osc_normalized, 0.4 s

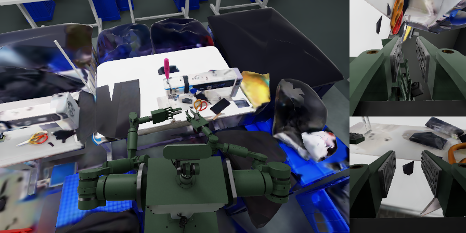R 604 -85 32, 85 36 -38, 39 -92 1, 33. L 599 -11 66, 34 -93 -10, 28 0 96, 20. Camera -188 42 1182, 55 -1 -83, -3 -100 -1

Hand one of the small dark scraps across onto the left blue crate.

[0.021, 0.013, -0.009, 0.007, -0.002, -0.004, 0.15, 0.000, 0.000, 0.000, 0.000, 0.000, 0.000, 0.55]
